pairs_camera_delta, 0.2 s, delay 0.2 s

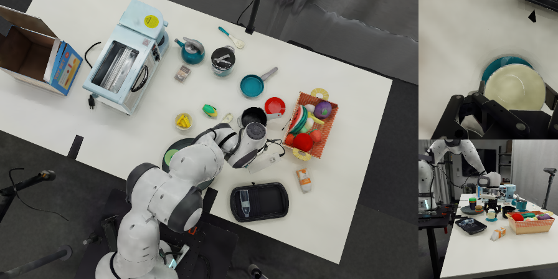R 186 81 1366, 7 33 94, -91 42 -7, 84. Camera 1395, 0 -17 -98

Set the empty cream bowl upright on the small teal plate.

position x=-2 y=+2 z=+12 rotation rx=+0.0 ry=-0.1 rz=-0.1 grip=-40
